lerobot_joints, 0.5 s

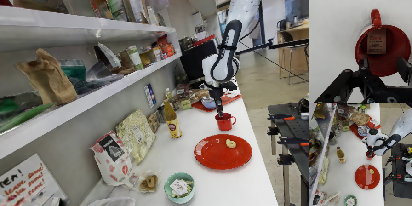R joints -14 13 -2 -145 2 158 -30, 445 -122 101, 1 0 -100, -21 98 0, 48. Camera 346 746 537, 48 -83 -29, -87 -40 -31
{"j1.pos": -13.7, "j2.pos": 13.4, "j3.pos": -2.0, "j4.pos": -144.6, "j5.pos": 2.2, "j6.pos": 157.8, "j7.pos": -29.6, "grip.pos": 55}

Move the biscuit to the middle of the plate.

{"j1.pos": -9.1, "j2.pos": 6.1, "j3.pos": 5.2, "j4.pos": -151.9, "j5.pos": -1.5, "j6.pos": 156.9, "j7.pos": -37.2, "grip.pos": 72}
